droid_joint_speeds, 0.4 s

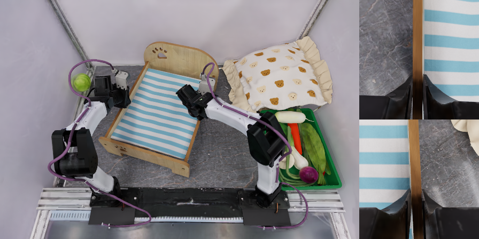R joints 43 111 87 -39 45 51, 386 -74 116, 72 -29 -64, -34 -94 5, 13. L joints 3 91 62 -15 17 14, 418 282 119, 69 -26 -67, -32 -95 3, 13. Camera -161 9 949, 50 3 -87, 1 -100 -3

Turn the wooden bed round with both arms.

[-0.27, 0.13, 0.07, 0.51, -0.71, -0.83, 1.00, -0.34, -0.54, -0.44, -0.07, -0.86, -0.62, 1.00]
